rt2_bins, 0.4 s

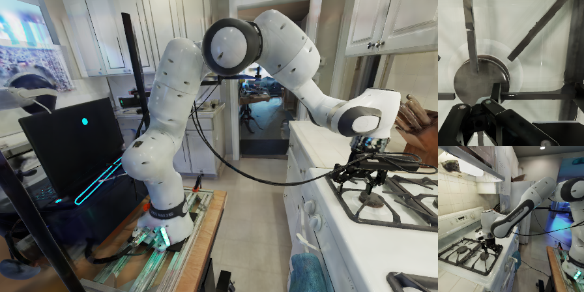R 617 177 9, 0 0 -100, -100 -4 0, 81. Camera 314 -424 431, -25 89 -39, 97 25 -7

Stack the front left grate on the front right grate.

0 124 121 168 128 128 128 134
